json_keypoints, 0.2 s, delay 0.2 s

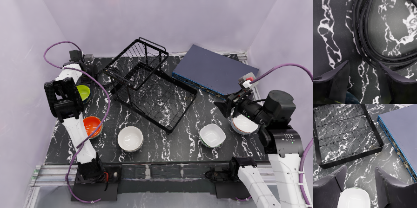R 225 -212 288, 79 56 -27, 58 -82 0, 46. L 518 416 42, 53 0 -85, 4 -100 2, 43. Camera -126 25 850, 51 2 -86, 0 -100 -2
{"right": {"points": [130.9, -278.2, 320.3, 206.4, -184.6, 288.3, 244.4, -238.5, 288.1]}, "left": {"points": [453.8, 416.3, 143.8, 518.7, 384.6, 42.9, 516.4, 448.0, 41.5]}}

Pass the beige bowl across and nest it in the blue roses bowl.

{"right": {"points": [130.9, -278.3, 320.4, 206.7, -185.1, 288.5, 244.1, -238.2, 288.4]}, "left": {"points": [463.8, 422.1, 175.9, 540.1, 388.6, 83.7, 540.9, 452.9, 83.5]}}
